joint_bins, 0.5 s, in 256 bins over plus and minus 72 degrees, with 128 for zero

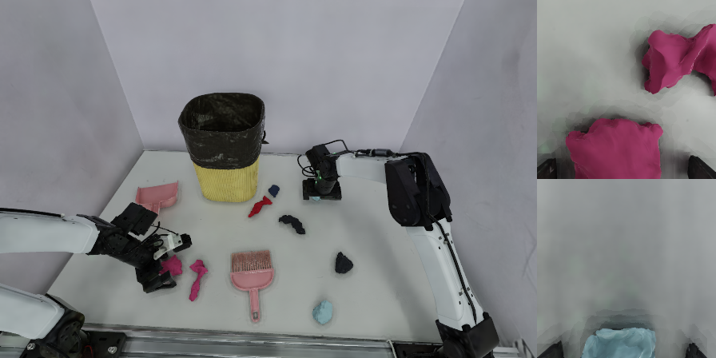R joints 27 140 109 -39 10 24, 502 -182 15, 39 0 -92, 2 -100 1, 81. L joints -24 78 25 -18 14 34, 202 268 14, 19 -34 -92, -87 -50 0, 95. Camera -161 -12 682, 75 1 -66, 3 -100 2

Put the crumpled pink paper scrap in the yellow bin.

128 128 128 128 128 128 218 128 128 128 128 128 128 255
